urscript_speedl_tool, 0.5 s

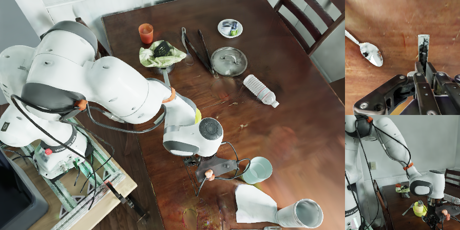R 108 1012 287, -1 100 0, -93 -1 -37, 12. Camera 1088, 0 90 44, 100 0 0

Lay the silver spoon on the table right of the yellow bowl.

speedl(in_tool([-0.069, -0.037, -0.003, -0.01, 0.00, 0.70]), a=5)
rq_move(255)
